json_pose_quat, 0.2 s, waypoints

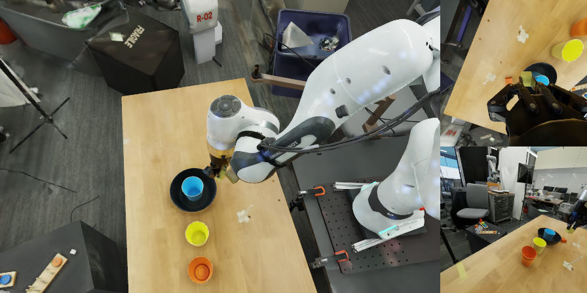R 500 -165 172, 3 1 -100, 78 63 3, 28. Camera 546 222 1006, -6 -50 -86, -99 11 0
{"arm": {"position": [0.500, -0.165, 0.172], "rotation": [0.013, 0.431, 0.902, 0.011], "gripper": 0.028}}

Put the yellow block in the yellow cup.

{"arm": {"position": [0.516, -0.132, 0.172], "rotation": [0.002, 0.356, 0.935, -0.001], "gripper": 0.000}}
